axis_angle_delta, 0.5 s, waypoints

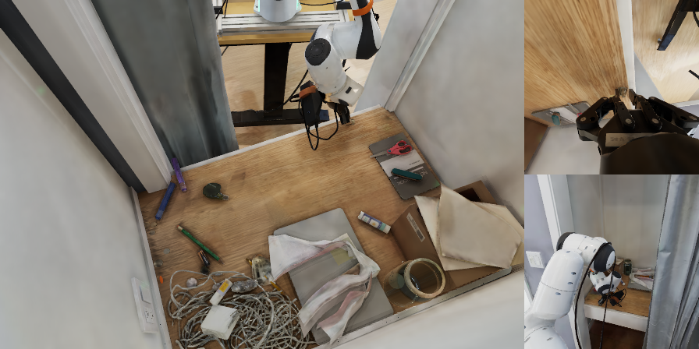R 518 192 24, -2 42 -91, -100 -3 1, 29. Camera 1199 -128 993, -45 2 -89, 6 100 0

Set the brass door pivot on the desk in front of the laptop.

position: 0.2 0.1 -0.3; rotation: -0.06 -0.65 0.76 0.8; gripper: 0.0
